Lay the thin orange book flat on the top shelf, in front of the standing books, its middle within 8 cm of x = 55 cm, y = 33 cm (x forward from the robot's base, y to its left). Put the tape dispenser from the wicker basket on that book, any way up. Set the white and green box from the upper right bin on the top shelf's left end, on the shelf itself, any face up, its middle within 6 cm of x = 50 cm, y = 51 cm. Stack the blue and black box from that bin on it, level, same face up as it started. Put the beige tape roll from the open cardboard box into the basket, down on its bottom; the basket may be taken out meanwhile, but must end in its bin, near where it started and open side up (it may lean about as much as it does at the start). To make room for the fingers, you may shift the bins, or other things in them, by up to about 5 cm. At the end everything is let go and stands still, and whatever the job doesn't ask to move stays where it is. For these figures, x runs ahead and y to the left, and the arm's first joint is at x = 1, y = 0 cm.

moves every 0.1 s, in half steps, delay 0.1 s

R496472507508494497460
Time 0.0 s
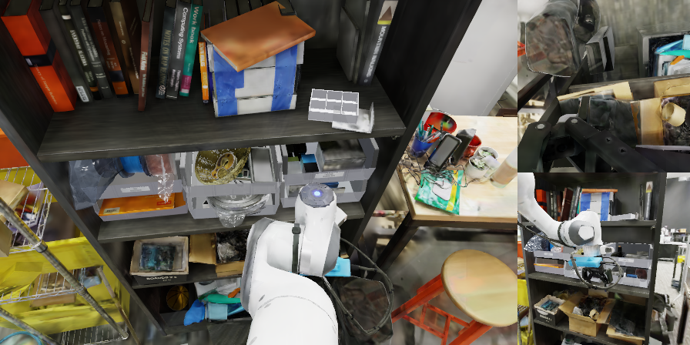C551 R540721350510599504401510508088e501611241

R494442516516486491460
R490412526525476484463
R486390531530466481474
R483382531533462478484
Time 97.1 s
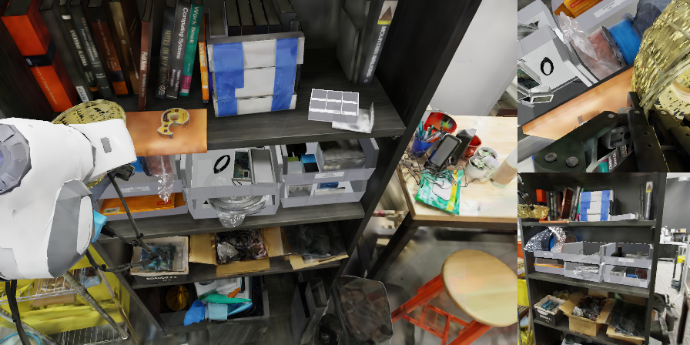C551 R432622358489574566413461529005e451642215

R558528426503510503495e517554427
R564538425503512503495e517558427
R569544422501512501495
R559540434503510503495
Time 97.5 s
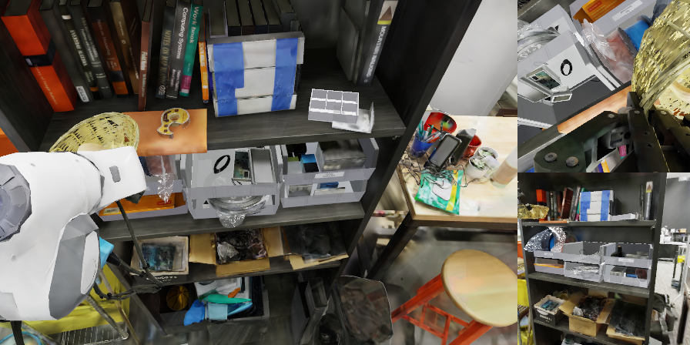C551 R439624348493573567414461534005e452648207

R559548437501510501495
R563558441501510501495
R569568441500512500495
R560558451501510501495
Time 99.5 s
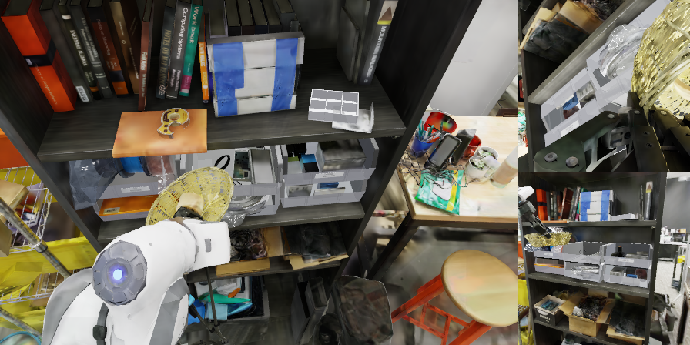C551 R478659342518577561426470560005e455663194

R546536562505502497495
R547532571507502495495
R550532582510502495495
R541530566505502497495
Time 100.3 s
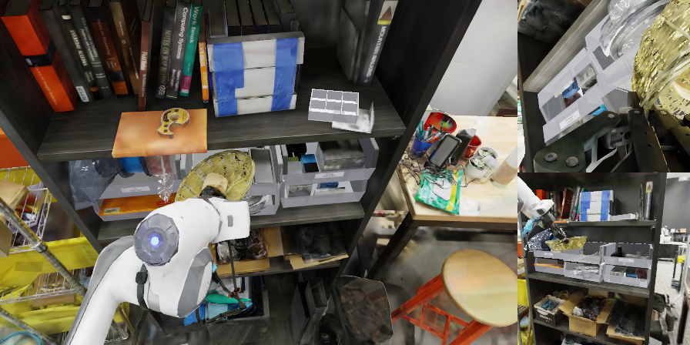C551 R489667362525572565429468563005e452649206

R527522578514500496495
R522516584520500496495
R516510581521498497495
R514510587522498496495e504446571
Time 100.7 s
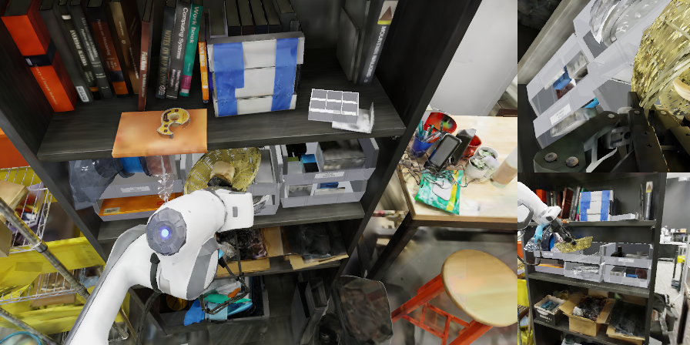C551 R493670374528566569430465562005e449644215

R511508593524500497495
R509506577520500499495
R505504582520500499495
R502498588524498497495
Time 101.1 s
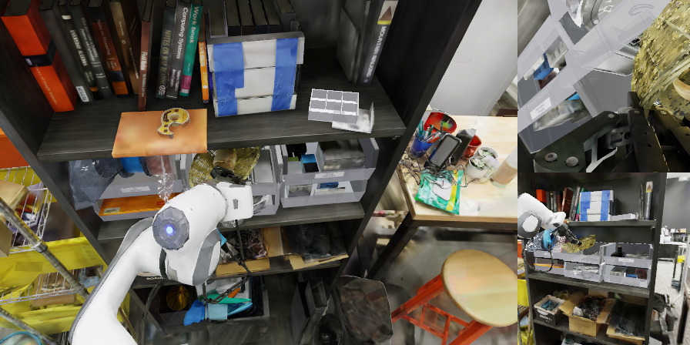C551 R493671385530558575429461559005e449638225

R500496572521498497495
R500502575515496492495
R499502579509494487495
R499502574502490480495
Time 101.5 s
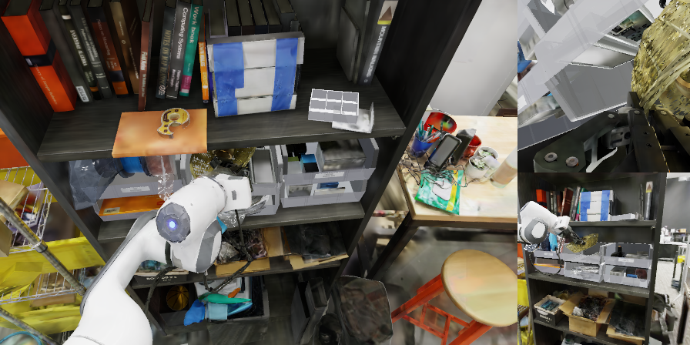C551 R492671396531551580427459554005e449633235

R501504565493488475495
R499504550487486472495
R496504537483484471495
R494512524476482473495
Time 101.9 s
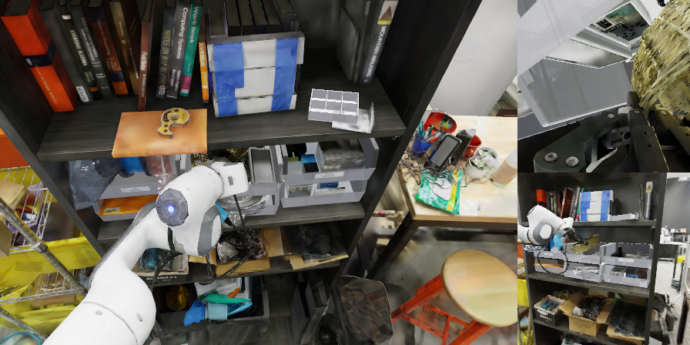C551 R491672405532551580421468552005e449631245

R495518517473482473495
R502526510478486480495
R506530505484490485495
R511532502487492488495
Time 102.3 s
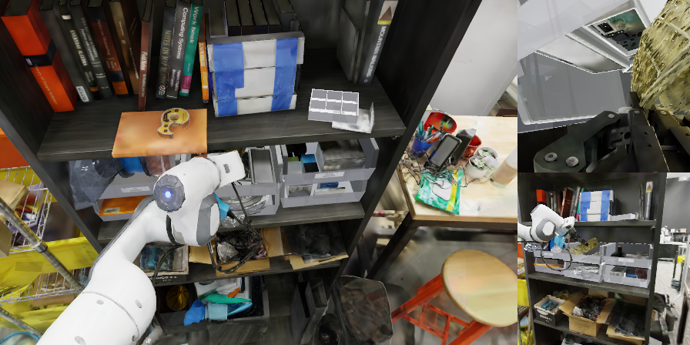C551 R489675408532556576416481550005e449631248

R511530499490494491495
R511520499492494491495
R510518501494496492495
R509520502497496492495
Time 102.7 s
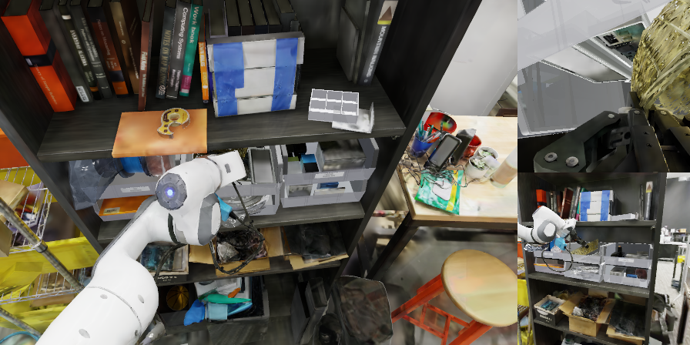C551 R490678408533558575415484550005e449630250

R509522502497496492495
R507520504498496493495
R509512502501496493532
R507510501500496494532
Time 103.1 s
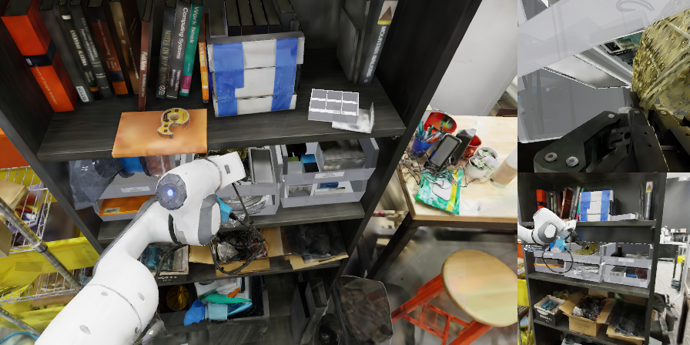C551 R490680409533559574414486550006e449631251

R508508500500496494529
R508506500500496494519
R508506500500496494510
R508506500500496494500
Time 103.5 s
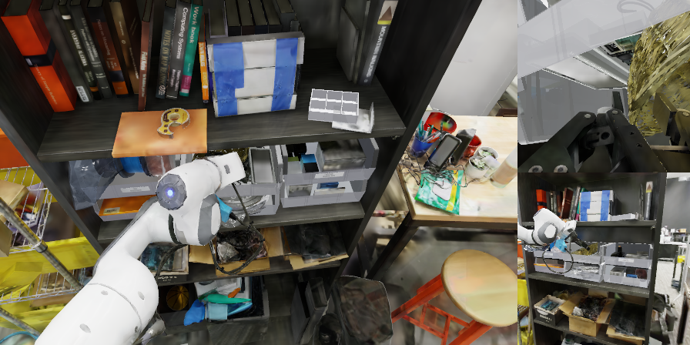C551 R490681409533559574414486550037e449631251

R508506500500496494500
R507506498
R507506495
R502504494
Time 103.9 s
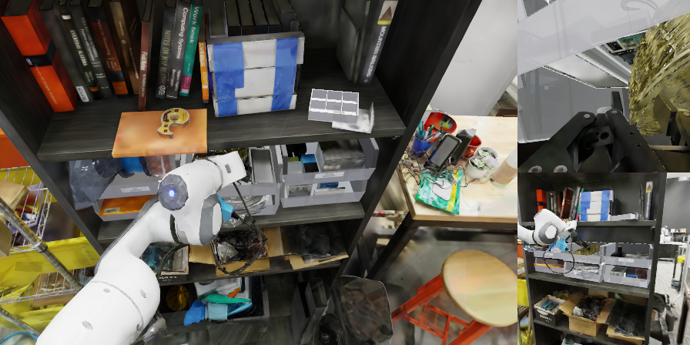C551 R490681409533558574413488548037e449630252

R501502496
R498502496
R498500496
R498500496
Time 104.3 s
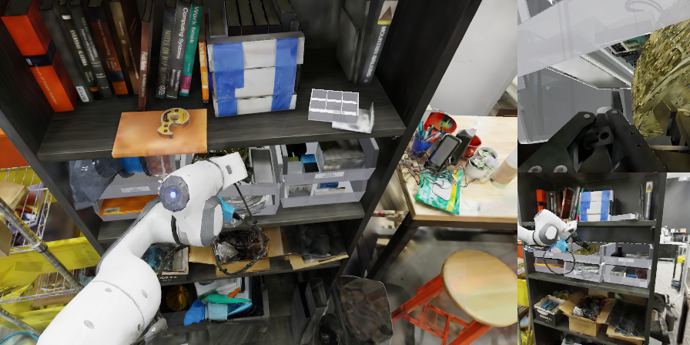C551 R491682409533558574413489548037e449630252

R498500496
R497498497
R497498497
R497498497
hold
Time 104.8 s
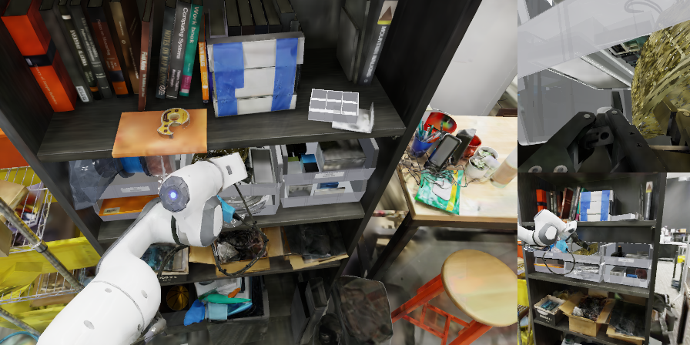C551 R491682409533558574413488548037e449630252

hold
hold
R503498497
hold
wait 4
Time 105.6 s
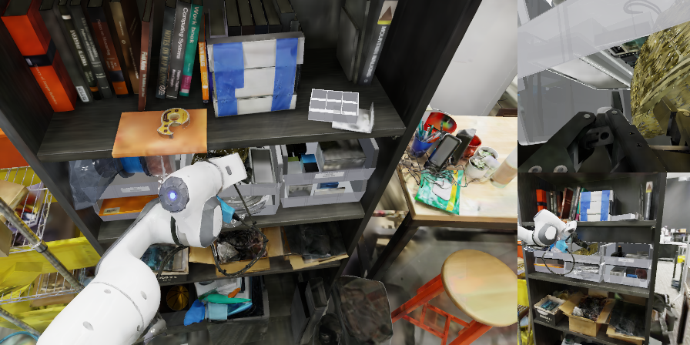C551 R491682409533558574413488548037e449630251

hold
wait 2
R496488483501500499500
R494474465502502494500
R485464444501502496500
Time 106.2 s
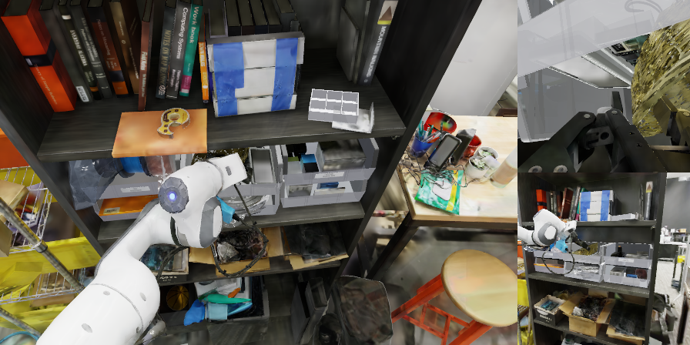C551 R491681408533557575413488548037e449631250

R479462430
R491476420493502502463
R509494414486500506463
R546514436483492507467
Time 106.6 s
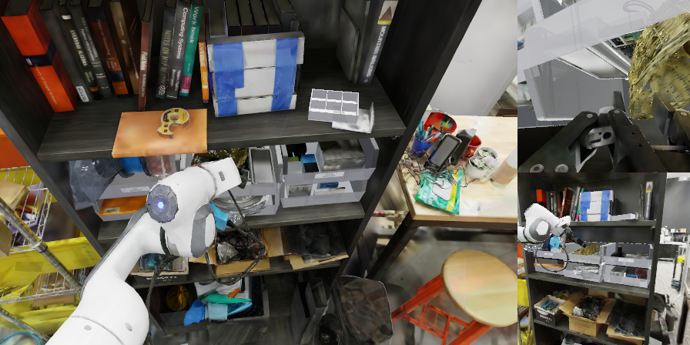C551 R488675399533557575413488548028e448633239

R573530460483486507477
R583542482483482507487
R587538502485478505500
R585526519489474503500
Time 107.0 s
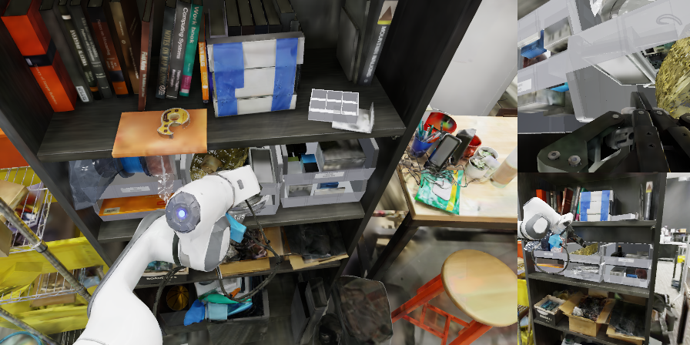C551 R498676391530562572411490545000e455629233

R578516524492474503500
R578510529493474502500
R578506529496474499500
R580500531497476497500
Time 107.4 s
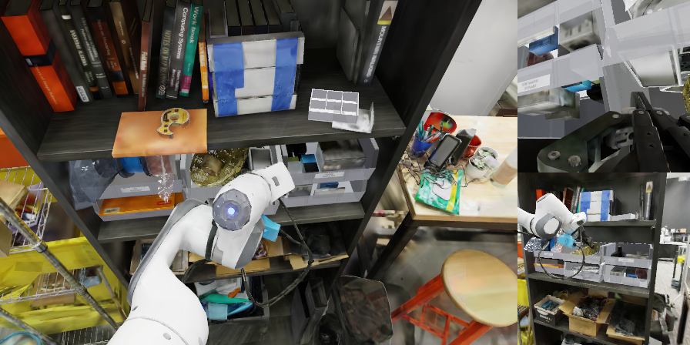C551 R513676391522565573407491536000e468620236

R554500529499482499500
R556498534499482499500
R562494536498482496500
R577490537498480496500
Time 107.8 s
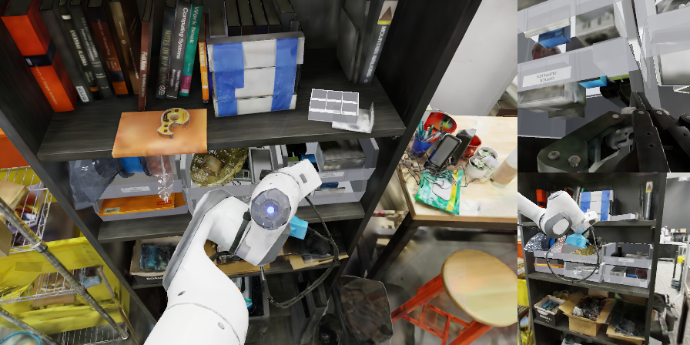C551 R523676392517566573404493528000e480615239

R566494534498484496500e573478538
R570498536498484496500
R572500537498482496500
R583498536497480495500
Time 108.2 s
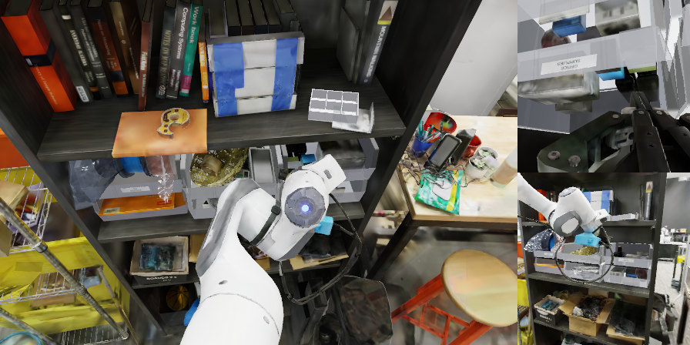C551 R535674393513565574402495521000e489612241

R571500534497484495500
R573504533496484496500
R571506531496482496500
R573506530497482497500
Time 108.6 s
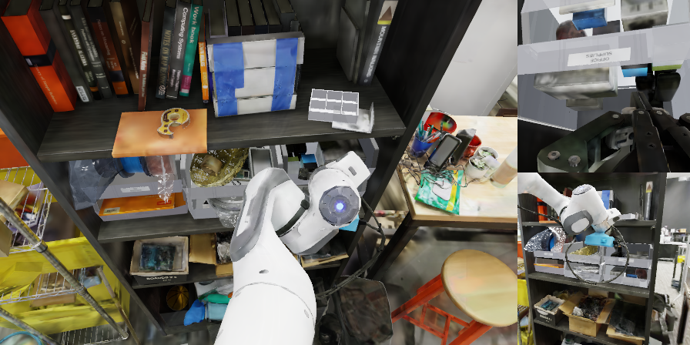C551 R546674394510566575401498515000e496611244

R570506530497484497500
R553504528497488497500
R541508526497488497500
R532510521497488497500
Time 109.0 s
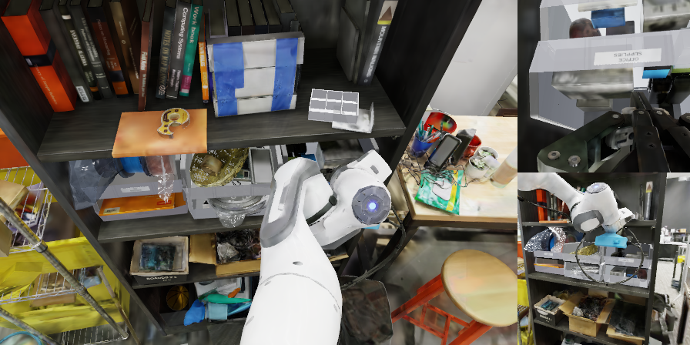C551 R556675395506566575400499509000e501610247

R529510518497488497500
R529508515497490497500
R526508515499492499500
R525508514497492500500
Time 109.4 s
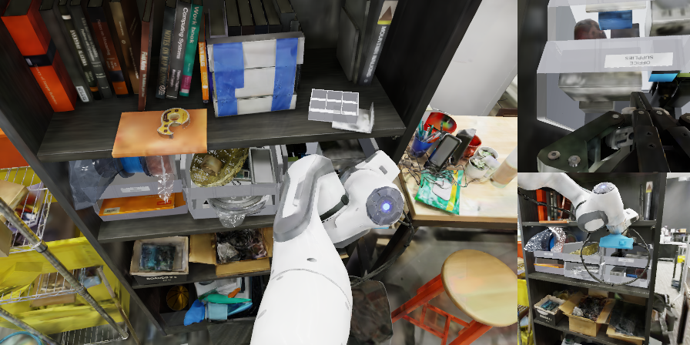C551 R560676395504566575400500505000e503610249

R524508516497492500500
R525508514497492500500
R521506516499494499500
R517504517
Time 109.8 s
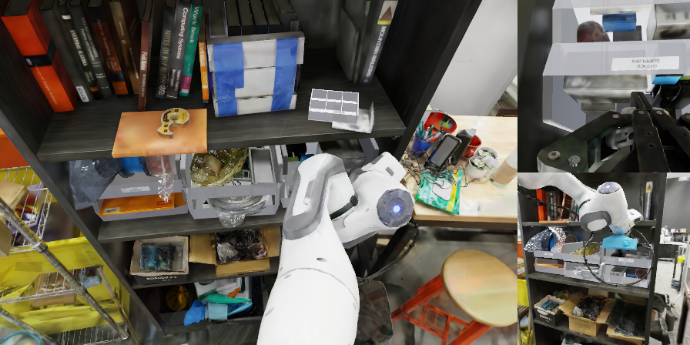C551 R563677394502566575400499503000e504610250

R510504519
R507504519
R507504519
R508504518
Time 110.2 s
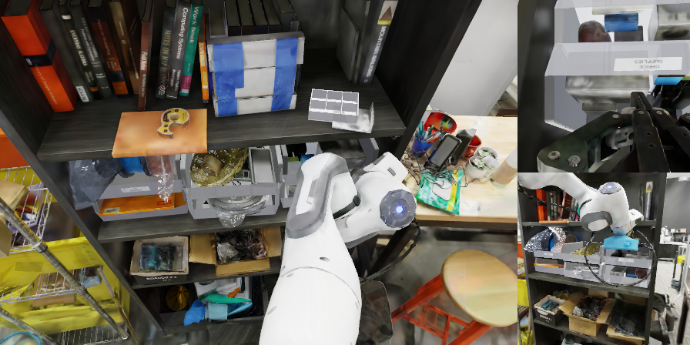C551 R563677394501566575400500502000e504610250

R508504515
R506502511
R503502505
hold
